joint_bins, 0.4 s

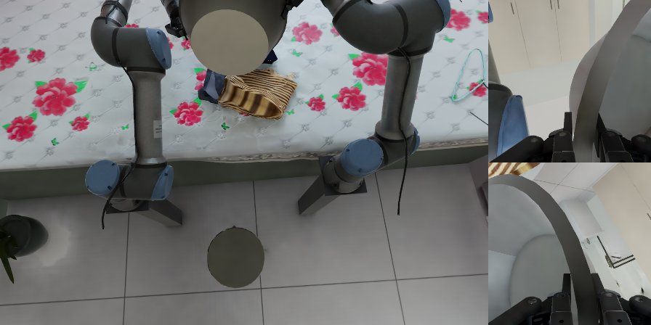R joints -70 -120 -57 -152 136 51, 445 -190 373, -81 46 -36, -58 -68 44, 20. L joints -97 -150 -37 -187 66 11, 467 119 290, -93 -30 23, 33 -94 9, 20. Camera -288 -22 1106, 32 -1 -95, -8 -100 -1

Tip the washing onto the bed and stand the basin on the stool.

128 129 127 129 128 129 1 128 129 127 129 128 128 0
